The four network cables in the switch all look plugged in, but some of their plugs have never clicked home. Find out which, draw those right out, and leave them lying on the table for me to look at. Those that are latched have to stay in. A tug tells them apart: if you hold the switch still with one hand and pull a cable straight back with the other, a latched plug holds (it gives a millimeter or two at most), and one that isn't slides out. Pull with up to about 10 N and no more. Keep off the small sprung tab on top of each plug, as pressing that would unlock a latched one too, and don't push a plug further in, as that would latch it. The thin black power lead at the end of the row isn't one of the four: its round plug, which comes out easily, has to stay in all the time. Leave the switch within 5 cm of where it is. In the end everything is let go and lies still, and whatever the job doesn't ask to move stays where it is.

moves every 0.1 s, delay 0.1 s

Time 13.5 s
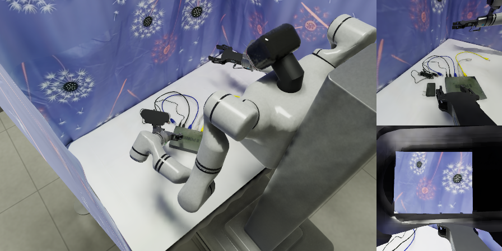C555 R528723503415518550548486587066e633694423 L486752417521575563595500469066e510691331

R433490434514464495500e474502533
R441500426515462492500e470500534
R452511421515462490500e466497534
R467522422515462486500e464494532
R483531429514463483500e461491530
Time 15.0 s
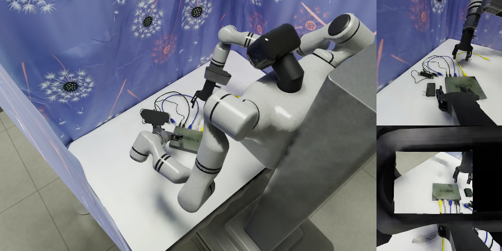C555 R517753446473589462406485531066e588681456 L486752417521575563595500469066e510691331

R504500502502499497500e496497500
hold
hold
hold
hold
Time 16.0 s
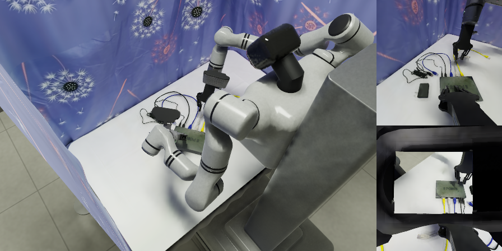C555 R520756445481592466405491529019e585680455 L498757419519580556596499470015e516693332

R500507492501500498500e499494507 L524512504494500503495
R499503499 L514508502496499502500
R499504498501500499500 L513507503497500501500
R500506496501500498500 L513509500497499501500e496497494
R500504495 L512506501e489495490
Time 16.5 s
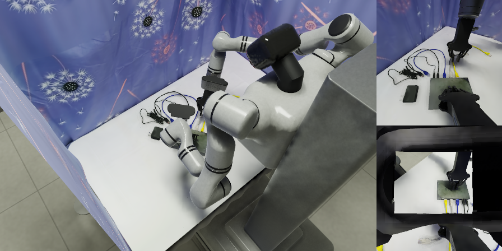C555 R520759442484593468404494529018e584679456 L508761420516585550596499472010e519693331

R499504495501500499500e498495505 L500505494
R500507494502500498500e497494506 L496506492
R499506496 L498506493e490495491
R499505497501500498500 L499505494e488494491
R500504495 L497504494
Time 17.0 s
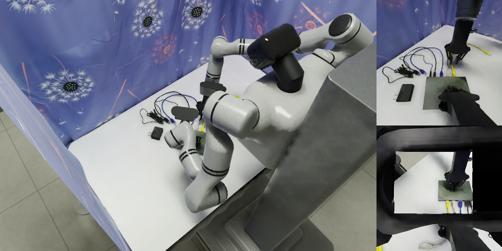C555 R520762439487594469404496529018e583677456 L508764417515585550596500472010e516691327

R499504494501500499500 L498504495
R499505495502500499500e497495503 L498505494
R500505494501500498500e495493505 L498506492e493496495
R498501499 L498506492e492496495
R498500502 L498506492497501501500
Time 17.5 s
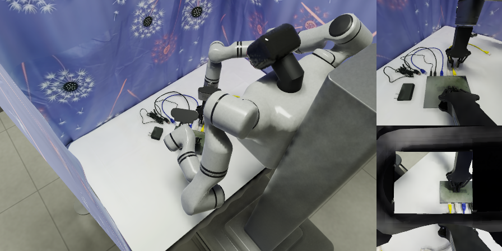C555 R521764436490595470404499529018e581676456 L507764417515584552596500472009e514689324

R499499502 L499506493497501501500
L499506493
L499506493
L499506493
L499506493
L499506493
L499506493
L499506493
L499506493
L499506493
L499506493
L499506493
R500506500 L499507492
R500511499 L499508490
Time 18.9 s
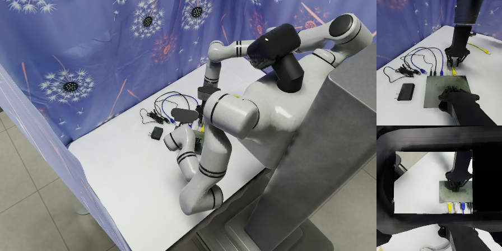C555 R520765437490595471404499529018e580675456 L507764417515584552596501471009e513689324

R500508498 L499508490
R500506498 L499508490497499500500
R500507499e500497503 L499509489497500500500
R500508499e499496504 L499509488497500500500e495497496
R498506502 L499509488496500500500
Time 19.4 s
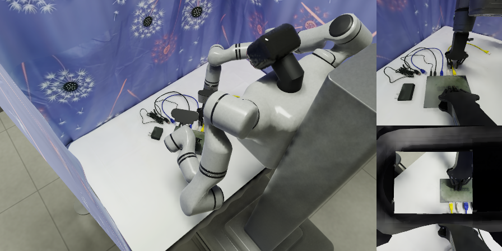C555 R521769436490595470404499529018e580675456 L507764417515584553596501471009e513689323

R498503502501501501495 L499509488496500500500
R499501500501501501495 L499509488496501500500
R500500499500500500495 L499509488496501500500
R500501501500500500495 L499509488496500500500
R499500500500500500495 L499509489496500500500
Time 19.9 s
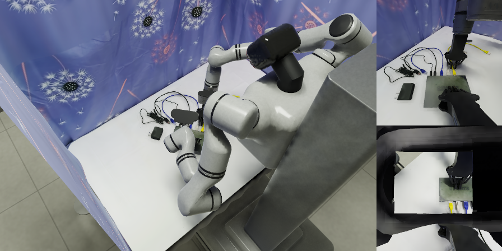C555 R521770437490595471405499530011e580675456 L507764416515584553596501471009e512688323

R499500499500500500495 L499509489496500500500
R499500500500500500495 L499509489496500500500
R500500499500500500495 L499509489496500500500
R500500500500500500496 L499509489496500500500
L499509489496500500500
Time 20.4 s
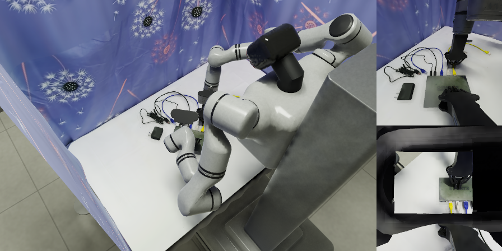C555 R521770437490595471405498530004e580675456 L507764416515584553596501472009e512688323

L499509489496501500500
R500500501500500500509 L499509489496501500500
R500500503 L499509489496500500500
R501500504 L499509489496500500500
R501500506 L499509489496500500500
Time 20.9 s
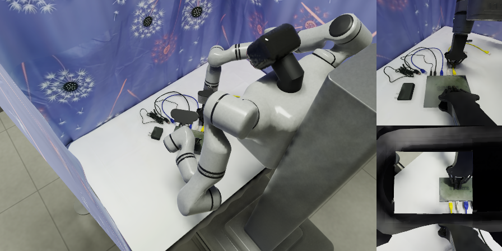C555 R521770437490595471404499530005e580675456 L507764416515584552596500471008e512688323

R501500505e500495507 L499509489496500501500
R501500505e500495506 L499509489496500501500
R501499504 L499509489496500500500
R501500503 L499509489497500500500
R501500503 L499509489497501500500
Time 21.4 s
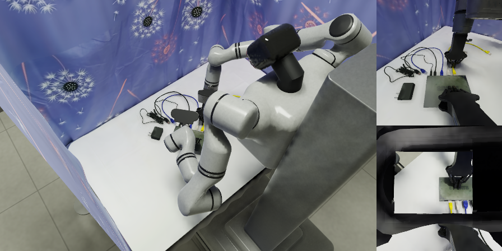C555 R521769438489595471405498530005e580674458 L507764416515584553596501471008e512688323

R501500503 L499509489496500500500
R501500502 L499509489496500500500
L499509489496501500500
L499509489496501500500
L499509489496500500500
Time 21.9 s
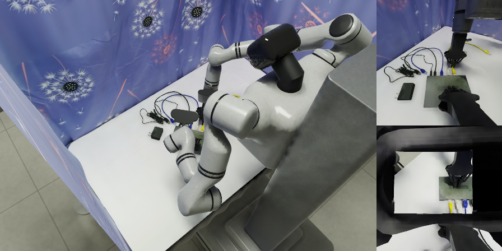C555 R521769438489595471405498530005e580673458 L507764416515584553596501471008e512688323

L499509489496500500500
L499509489496500500500
L499509489496500500500
R501501505 L499509489496500500500
R503501510 L499509489496500500500
R504500513 L499509489496500501500
R505499513 L499509489496500501500
R507500513 L499509489496501500500
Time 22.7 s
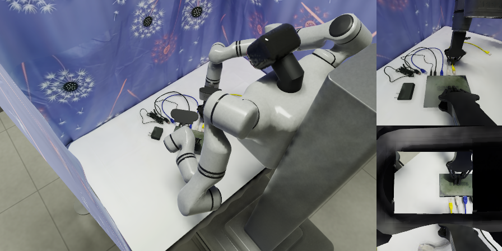C555 R522770442490595471404498529005e581673459 L507764416515584552596501472008e512688323

R508500513 L499509489496501500500
R504500507499500500514 L499509489496500500500
R500500502499500500512 L499509489496500500500
R499499499500500501508e500497503 L499509489497500500500
R498499497e501498504 L499509489497500500500
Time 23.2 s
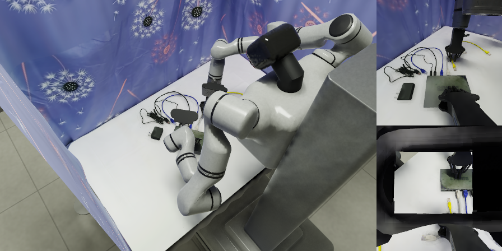C555 R525770447490595471404499529016e582673461 L507764416515584552596501471008e512688323

L499509489496500500500
L499509489496500500500
R499490498 L499509489496500500500
R500481498 L499509489496500500500
R494484496500500501500 L499509489496500500500
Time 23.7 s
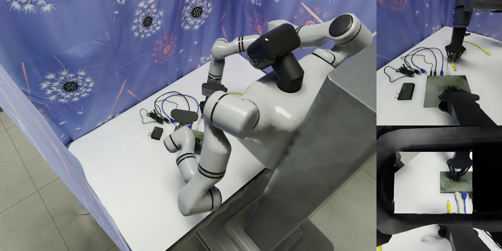C555 R524767446489595471404498529017e583672462 L507764416515584553596501472008e512688323

R489491492501500502500 L499509489496501500500
R482495486501500504500 L499509489496501501500
R480498483501499505500 L499509489496500501500
R485505487501499503500 L499509489496500500500
R489511490 L499509489496500500500
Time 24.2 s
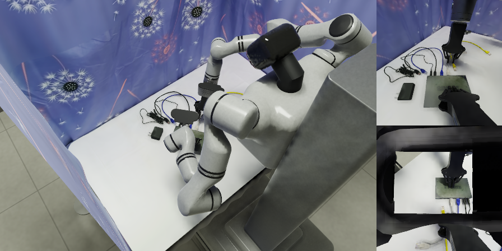C555 R516764441484595473405492530017e581671461 L507764416515584552596501472008e512688323

R494515495 L499509489496500500500
R496515496e494499495 L499509489496500500500
R498508497500500501495e498498500 L499509489496500500500
R499502499500500501495 L499509489496501500500
R500500500500500501495 L499509489496501500500
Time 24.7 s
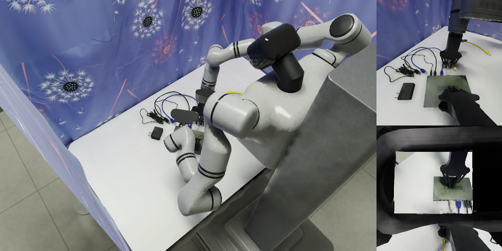C555 R515769439483595473405492529013e578671458 L507764416515584552596501472008e512688323

R501500502500501500495 L499509489497500500500
R500500501500500500495 L499509489497500500500
R500500501500500500495 L499509489496500500500
R500500500500500500495 L499509489496500500500
R501500500500500500495 L499509489496500500500
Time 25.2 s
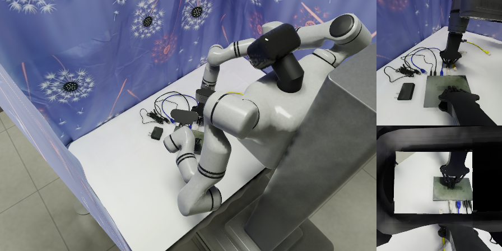C555 R515769440483595473405491529004e578671459 L507764416515584553596501472008e512688323

L499509489496500500500
L499509489496500500500
L499509489496501501500
R501501502500500500509 L499509489496501501500
R501501503 L499509489496500500500
R502500504 L499509489496500500500
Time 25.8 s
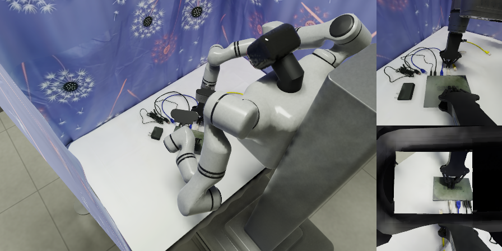C555 R515769440483595473405491529004e579671459 L507764416515584553596501472008e512688323

R502500506 L499509489496500500500
R502501506 L499509489496500500500
R502501505 L499509489496500500500
R502501505501500499514 L499509489496500500500
R502501505501500499511 L499509489496501500500
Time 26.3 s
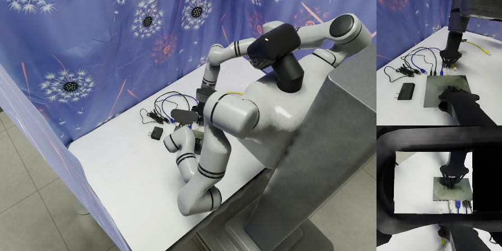C555 R515769440483594472405491529007e579671459 L507764416515584553596501472008e512688323

R500500503501501500507 L499509489496501500500
R497499500 L499509489496500500500
L499509489496500500500
L499509489496500500500
R499490499 L499509489496500501500
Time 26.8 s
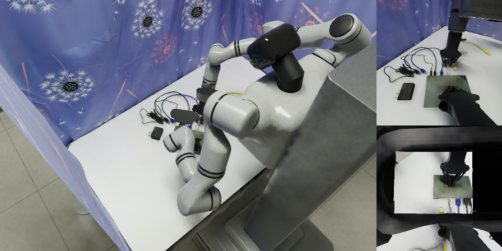C555 R516770442483595473405492530016e579671460 L507764416515584552596500471008e512688323

R499481499 L499509489496500501500
R492484500501499504500 L499509489497500500500
R485491499503500508500e506496510 L499509489497500500500
R489497498502500506500e504496507 L499509489496500500500
R492504500501500504500 L499509489496500500500
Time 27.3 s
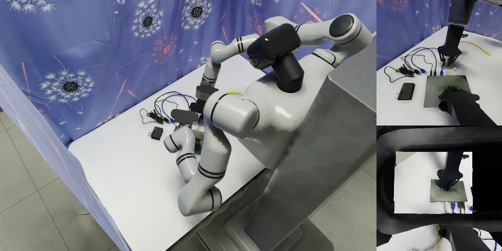C555 R511764440477594475406485529016e581670463 L507764416515584553596501472008e512688322

R492509502501501503500 L499509489496501500500
R494508499 L499509489496501500500
R497508498 L499509489496500500500
R498508498 L499509489496500500500
R498507498 L499509489496500500500
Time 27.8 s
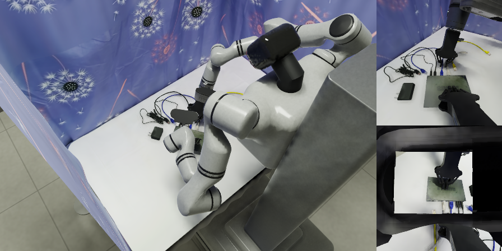C555 R509768441474594476406481529016e580670461 L507764416515584553596501471008e512688323

R498506498 L499509489496500500500
R498503498 L499509489496500500500
R499501497500500500495 L499509489496500501500
R499500498500500500495e498496502 L499509489496500501500
R499500498500500500495e498496502 L499509489496501500500
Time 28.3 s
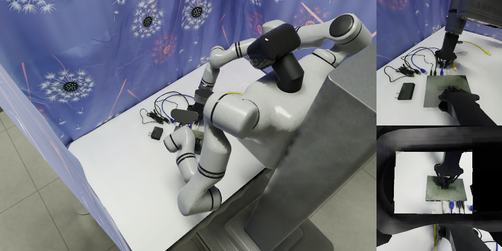C555 R509769441474594476406481529013e580671460 L507764416515584552596501472008e512688323

R498499501500500501495 L499509489496501500500
R500500501500500500495 L499509489496500500500
R500500500500500500495 L499509489497500500500
R501500500500500500495 L499509489497500500500
L499509489496500500500
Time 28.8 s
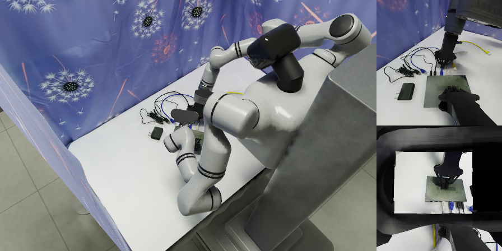C555 R508769441473593476406481529004e579670461 L507764416515584553596501471008e512688323

L499509489496500500500
L499509489496500500500
R502501501500500500509 L499509489496500500500
R502501503 L499509489496500500500
R502501504 L499509489496501501500
